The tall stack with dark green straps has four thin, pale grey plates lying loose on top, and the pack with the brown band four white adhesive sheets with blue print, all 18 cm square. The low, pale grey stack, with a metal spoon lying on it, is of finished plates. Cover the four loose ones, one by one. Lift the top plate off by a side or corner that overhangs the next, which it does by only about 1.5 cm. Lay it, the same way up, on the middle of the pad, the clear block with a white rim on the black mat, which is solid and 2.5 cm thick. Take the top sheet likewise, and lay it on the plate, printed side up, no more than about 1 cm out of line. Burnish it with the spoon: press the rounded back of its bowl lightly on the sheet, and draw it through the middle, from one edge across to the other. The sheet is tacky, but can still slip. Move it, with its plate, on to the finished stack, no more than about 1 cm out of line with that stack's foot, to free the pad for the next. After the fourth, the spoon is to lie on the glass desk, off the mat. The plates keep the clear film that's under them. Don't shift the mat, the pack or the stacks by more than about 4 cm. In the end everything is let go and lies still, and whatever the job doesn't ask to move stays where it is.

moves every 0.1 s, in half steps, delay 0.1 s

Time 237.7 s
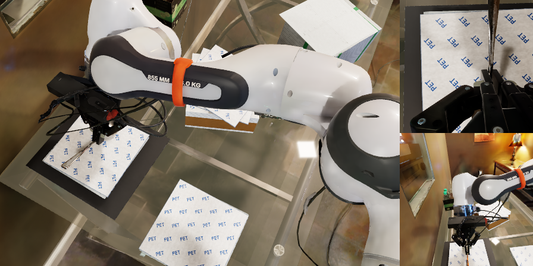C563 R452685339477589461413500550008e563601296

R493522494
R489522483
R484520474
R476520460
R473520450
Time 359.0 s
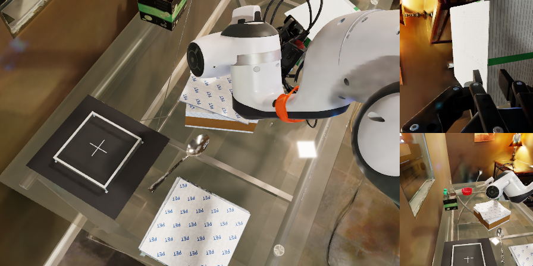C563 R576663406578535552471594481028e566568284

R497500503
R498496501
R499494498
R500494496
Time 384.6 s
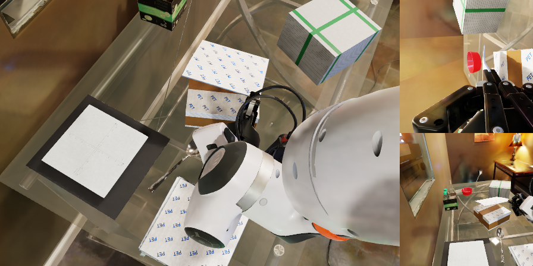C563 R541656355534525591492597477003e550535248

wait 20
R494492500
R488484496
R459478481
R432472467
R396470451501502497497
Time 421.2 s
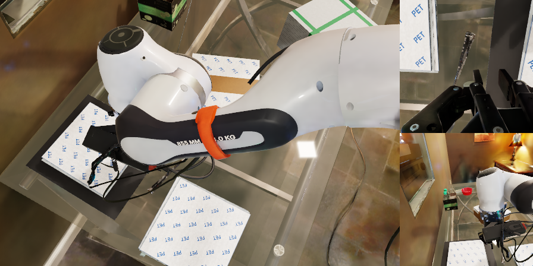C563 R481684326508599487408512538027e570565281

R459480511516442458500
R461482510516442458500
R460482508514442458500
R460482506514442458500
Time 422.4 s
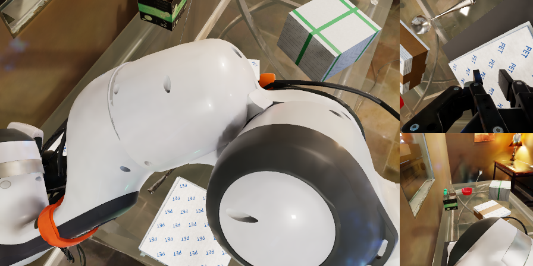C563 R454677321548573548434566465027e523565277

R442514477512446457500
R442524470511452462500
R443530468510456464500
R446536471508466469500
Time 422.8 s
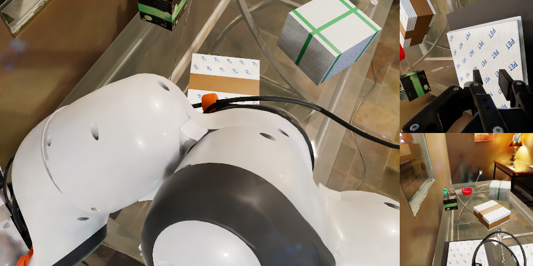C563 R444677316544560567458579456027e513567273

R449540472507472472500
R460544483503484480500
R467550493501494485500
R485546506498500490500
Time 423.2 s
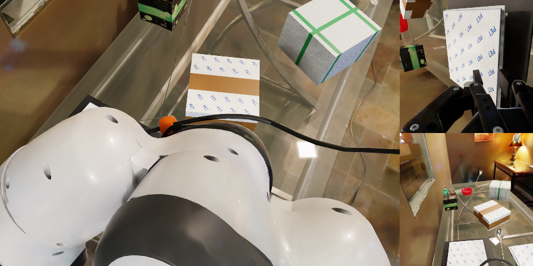C563 R437680311539554574471584454027e506571271

R497542516497502492500
R506532515497504492500
R506526511497504492500
R504522505497504492500
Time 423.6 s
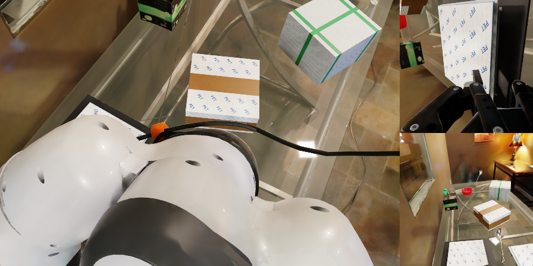C563 R436683313540554575472584454027e503574271

R503520503498502494500
R504518500498502494500
R504518500498502494500
R504518500498502494500
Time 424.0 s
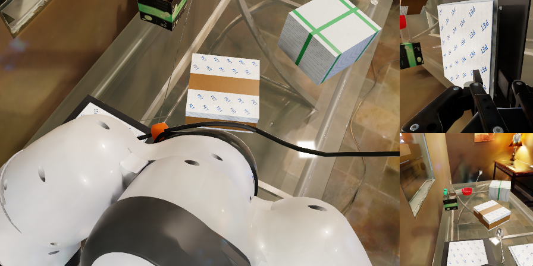C563 R436684313540554574473584454027e503575271

R503512501
R500506500
hold
R497496499
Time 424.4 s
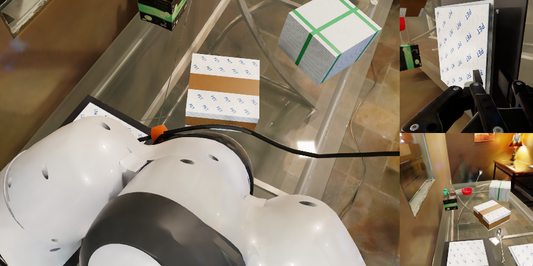C563 R437687313542553573474585453027e503578272

R497494499
R499496498
hold
hold
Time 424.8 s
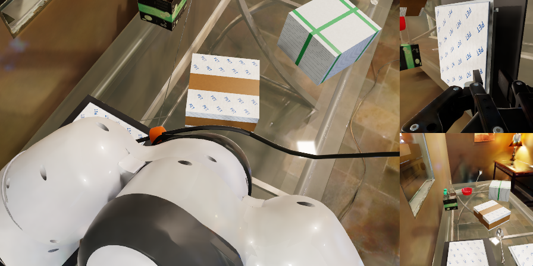C563 R436686313542553573474585453027e503578272

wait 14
R510506511
R517514522
R523522532
R524530542
R519532540
R511534536
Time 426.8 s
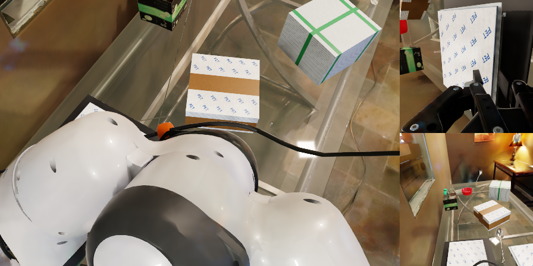C563 R440687317544552573474585454027e504578273

R503530525
R497528516
R493526511
R493524509
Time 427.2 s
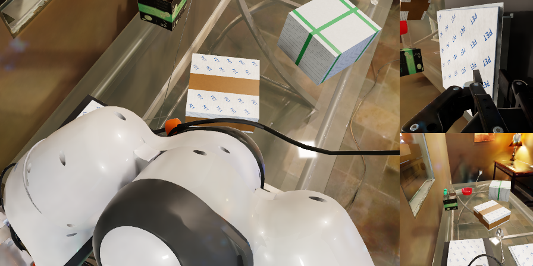C563 R442688320544552573474585455027e505578274

R493524509
R493524509
R493524509
R494520507
R494514502499500503484
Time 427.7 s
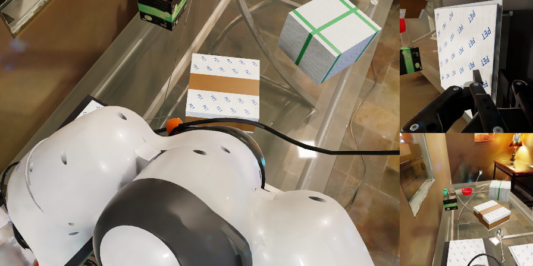C563 R442690321543553574474585454027e505578275

R494508500501500502484
R496502500501502502487
R496500500
R496502500
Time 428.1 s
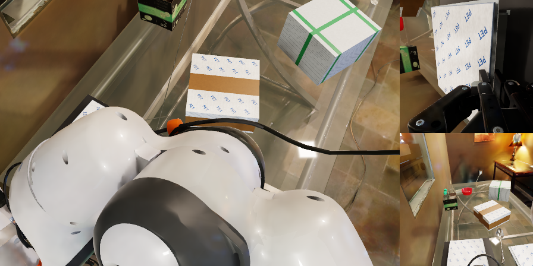C563 R442691321542553574475585454012e505579275

R496502500
R497502497
R497502497
R499504496
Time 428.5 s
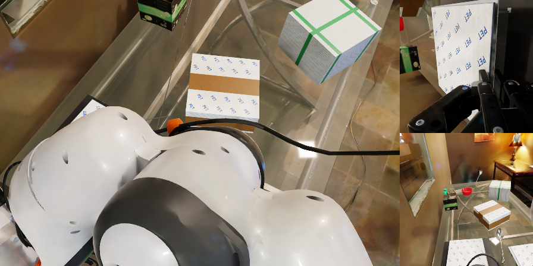C563 R441691322542553574474585454012e505579275

R498504494
R498502494
R500500494500500500487
R500498494500500500487
R500496496500500500487
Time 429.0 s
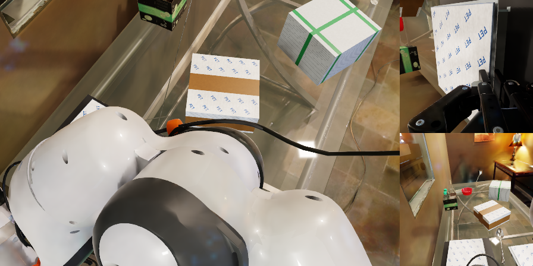C563 R441691322542553574474585454012e505580275

R500494496
R500482496507500495490
R501470497512500491490
R504458499519500489490
R506450504523500487490
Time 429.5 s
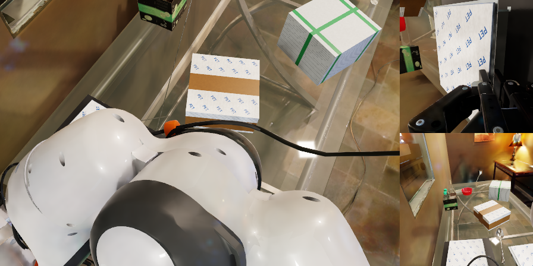C563 R441690321543551575475586456012e504580274

R508448510526500484490
R510446515528500483489
R511444517529500485490
R511442519529500485490
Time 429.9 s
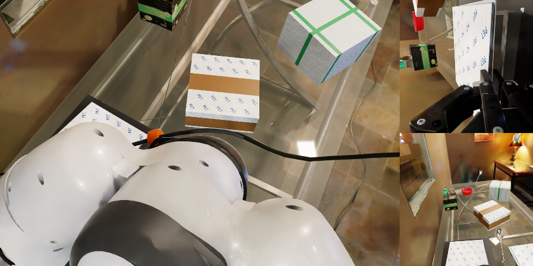C563 R441685321546541579480591464009e500580271

R511442517521500488492
R510442515514500493493
R509442514509500495493
R509438512507498495494
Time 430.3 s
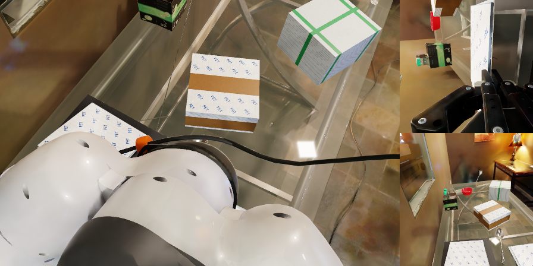C563 R441680322548532582484595472006e498580269

R510444509507498495494
R511452507505498496494
R512460504504498494494
R513464501502498495494
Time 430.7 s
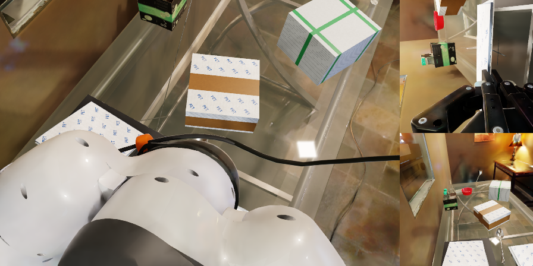C563 R440677323547531582483595474005e498579269

R514466503502498493494
R514466503502498493494
R516468503502498493494
R513476501
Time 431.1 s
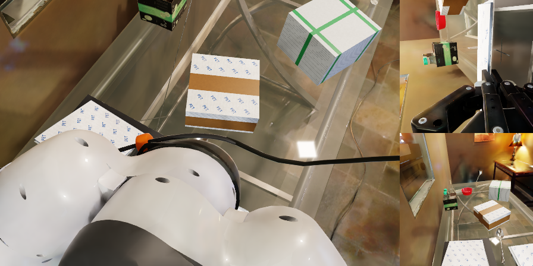C563 R441675323547530583484595474005e499578268

R513486500
R511496500
R506502500
R502506499
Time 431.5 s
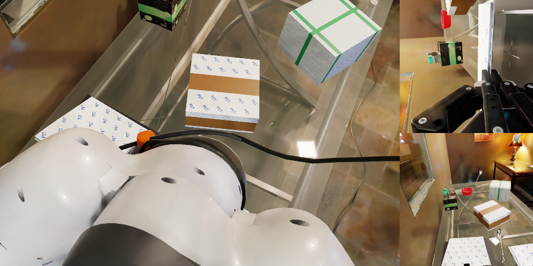C563 R442672323547529583486596475005e500575268

R497506499
R496506500
R496506500
R496506500
R496506500
R496506500
R496506501
R496506501
R498506501
R498506501
R496506501
R496504501
R498504501
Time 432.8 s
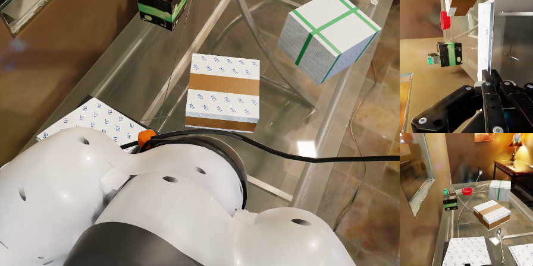C563 R442673323548529583486596474005e500575268

hold
hold
hold
hold
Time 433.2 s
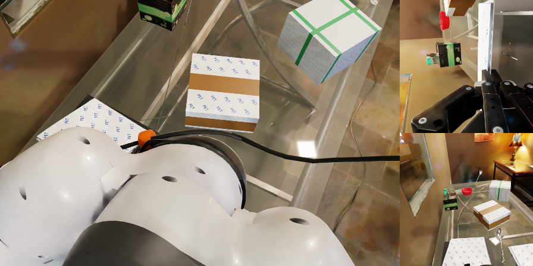C563 R442673323548529583486596474005e500575268

hold
R506490498
R512482493
R544476480
R577468467
R620466451504504499494
R652462439506508500494
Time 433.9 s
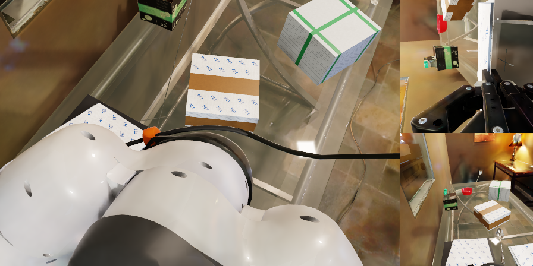C563 R448673319549532581486595471005e503572269

R660462436510524498494
R654464439512538498494
R625466452512552498494
R597470462511560496494
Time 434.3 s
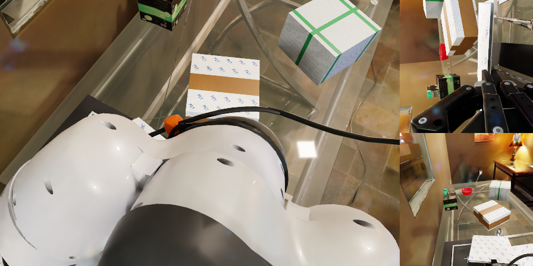C563 R467672311561532573483595473005e508567269

R572476471511568496494
R556484479511572496494
R544494481509576495494
R538500482508576493494
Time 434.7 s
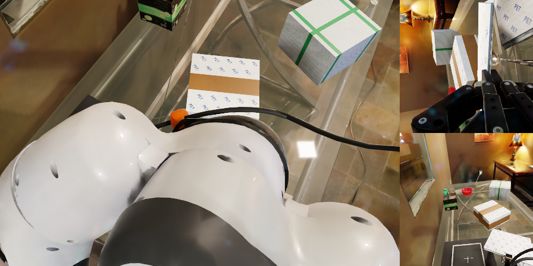C563 R478668306581530550476595482005e508569271

R533502479509576490494
R528502479509576490494
R523500476508576488494
R521498477508576488494
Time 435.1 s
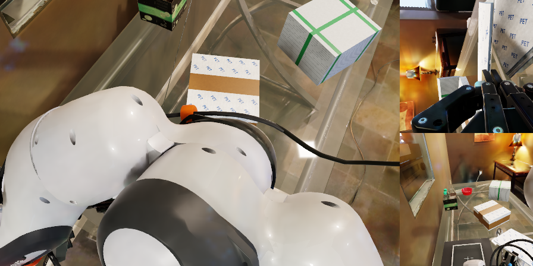C563 R484669303595528516473596492005e507577275

R518496479507574489494
R518496480507570489494
R519496482507562489494
R520498484506556487494
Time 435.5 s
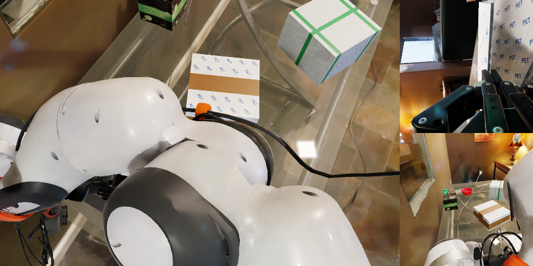C563 R488669300595527481473596502005e507584279

R520502484504544488494
R520508484504534488495
R516522486504520488494
R514534486504512488494
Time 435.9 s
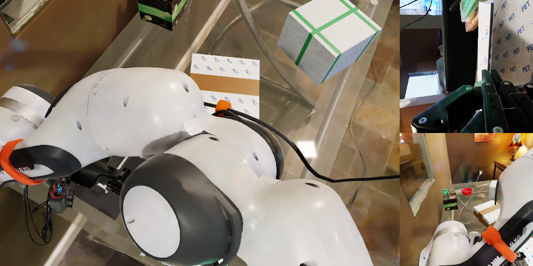C563 R491672299588526460475597508005e510590283

R508534488505506490494
R505530490505504492494
R502518495505502492494
R502508499508502493494
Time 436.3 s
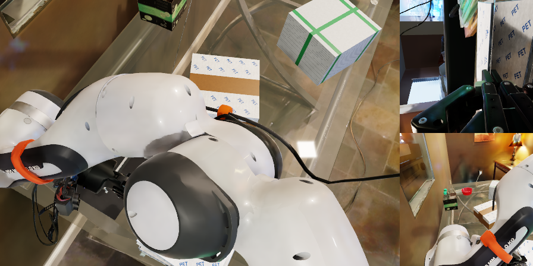C563 R492676297588524458477597507005e511593284

R501502502508502493494
R501500502508500493494
R503500501506500493494
R503500501506500493494
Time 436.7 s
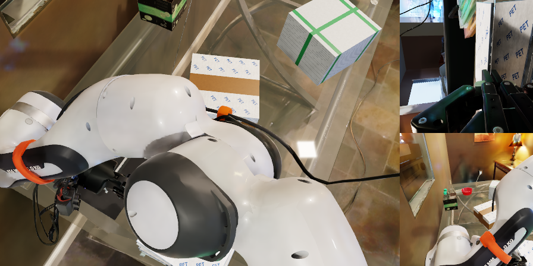C563 R491677297587524458478597508005e511593284

R503500501506500493494
R500498500505500496494
hold
hold
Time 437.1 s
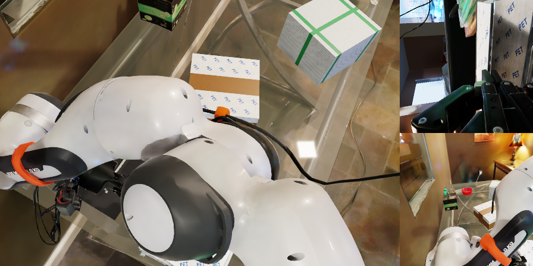C563 R492677297588523458480597510005e510594284

hold
R502496499
R502496499
R502496499
R502496499
R502496499
R502496499
R502496499
R502496499
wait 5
R503498501
R503498503500496500494
R503498503500496500523
R503500501500496500522
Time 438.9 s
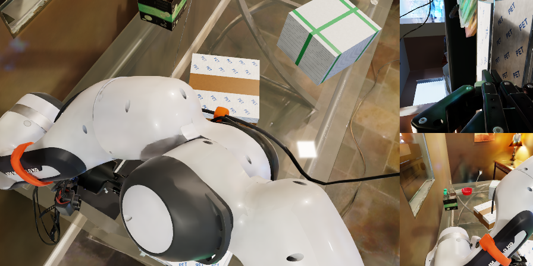C563 R492677297588523458480597511006e510594283

R503500501500496500522
R503500501500496500513
R503500501500496500505
hold
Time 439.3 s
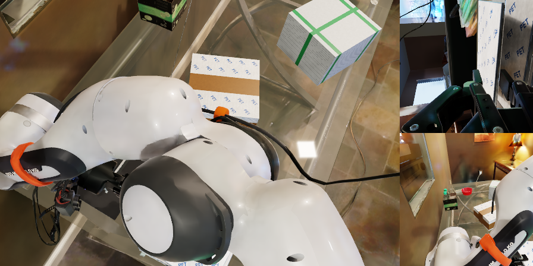C563 R492677297588522458480597510028e510593283

hold
R501502504
R500502504
R499504503
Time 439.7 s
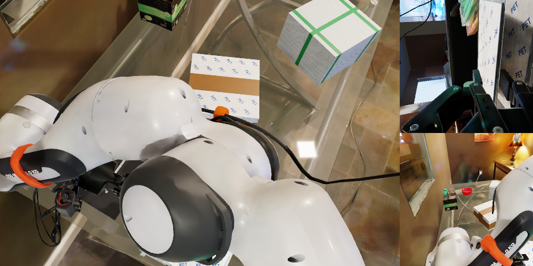C563 R492677297589522459481598511028e510593283

R499502503
R498502501
R498506501502500510500
R498510501505500519500
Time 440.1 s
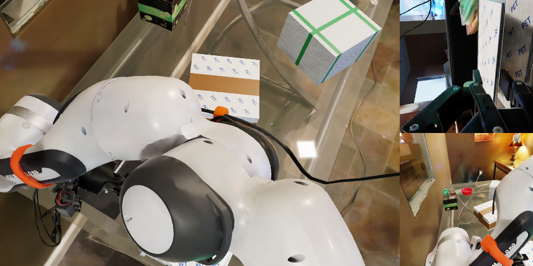C563 R492677297589522460480597511028e510592283

R501514502511500530500
R505514502516502539500
R511512500520502542500
R514510497522504543500
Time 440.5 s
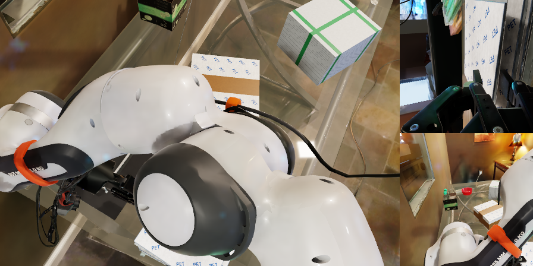C563 R490680298585537462466593514028e515586284

R517508494523504538500
R515508490521502533500
R515506490516502520500
R511504490512502510500
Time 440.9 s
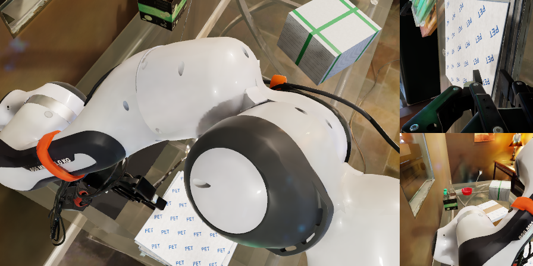C563 R491681299575556465448583521028e526574284

R505504492508504505540
R500504494507506502540
R497504497507506502540
R496504500505506502533
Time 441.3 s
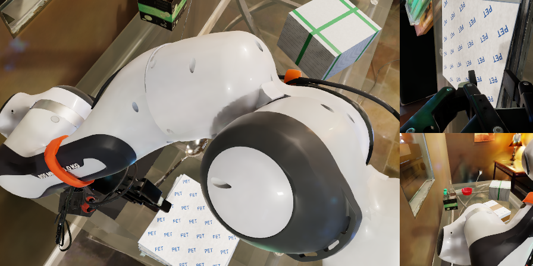C563 R492681298574559467446581523048e529570283

R496502500505506502524
R498500501503504501515
R498500501500502500506
hold
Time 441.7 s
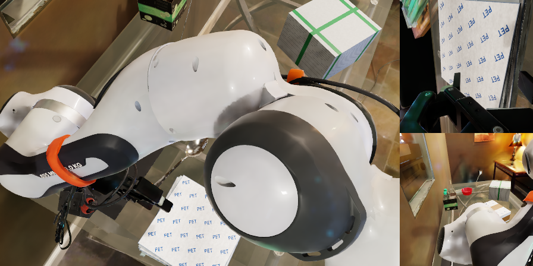C563 R492682298573560467445580526072e529570283

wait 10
R493502486
R488504474
R481504456
R476506441
R482506451
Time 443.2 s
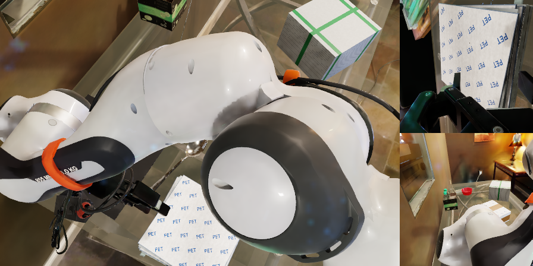C563 R490681295573560467445580525072e529570283

R483506453
R485506454
R488506462
R492506462
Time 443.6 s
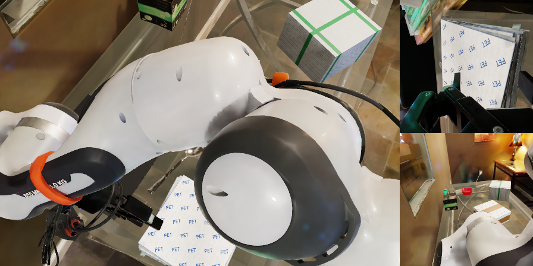C563 R487682287574559468446580524072e527570282

R496506465
R498506473
R500504477
R502502478
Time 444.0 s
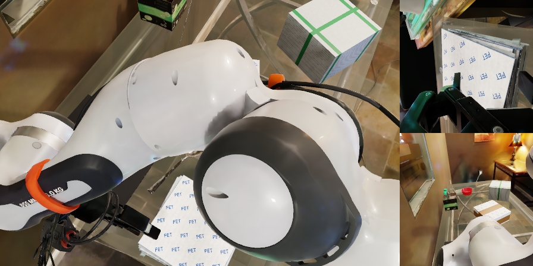C563 R486682284574559467446581524072e527570282

R504502477
R505500479
R506500481
R506498483
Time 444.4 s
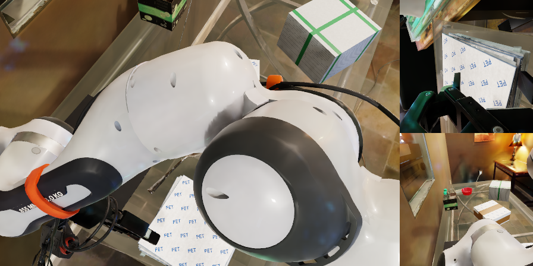C563 R486683282574559467446581524072e527570282

R507498485
R508496486
R509496490
R508496493
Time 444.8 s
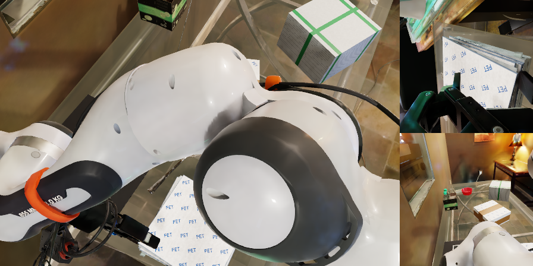C563 R486683280574559467446581524072e527570282

R507494495503504503500
R507494495503504503500
R508494497
R508494497
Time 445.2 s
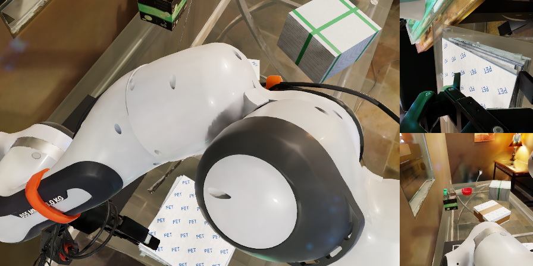C563 R487683279573559467446580524072e527569282

R506494500
R504496499
hold
hold
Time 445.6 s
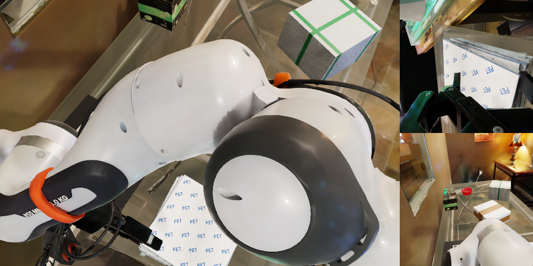C563 R488682279573560467445580526072e528567281

hold
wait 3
R495500504
R491500505
R487492511
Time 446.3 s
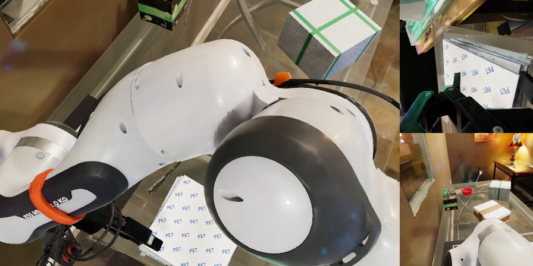C563 R488682279573560467445580526072e528567281

R485482516
R490462525
R497442531
R512422538
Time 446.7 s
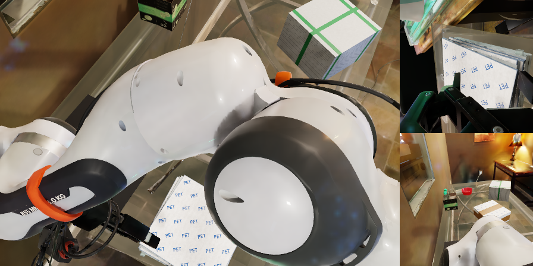C563 R486680281572561467445579527072e529566281

R522410543
R532412541495498498500
R535418538493498498500
R529438527493496498500
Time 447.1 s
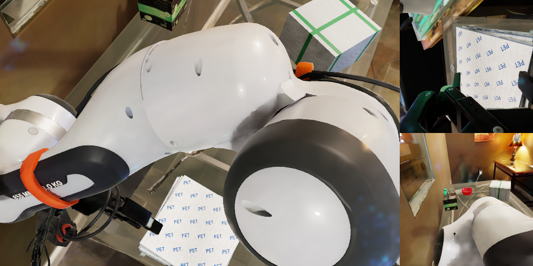C563 R488670286572561467446579529072e531561278

R524454519493496498500
R516472509493496498500
R510482505493496498500
R510488503493496498500
